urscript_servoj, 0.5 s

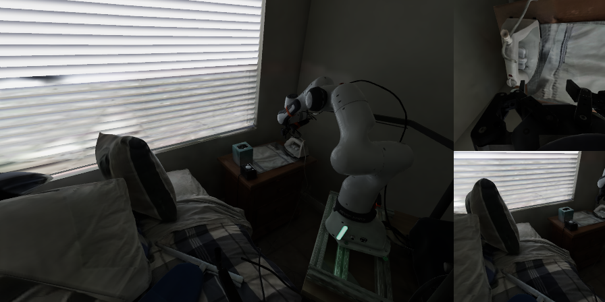R joints -53 54 -4 -77 -14 149 -12, 437 -693 173, 4 -36 -93, 52 80 -29, 74. Camera 98 761 816, 45 -75 -48, -86 -51 0
servoj([-0.9282, 0.9359, -0.0703, -1.3372, -0.2390, 2.5996, -0.2140])
rq_move(38)

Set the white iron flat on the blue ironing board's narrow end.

servoj([-0.9692, 1.0555, -0.0535, -1.1751, -0.2166, 2.5468, -0.2566])
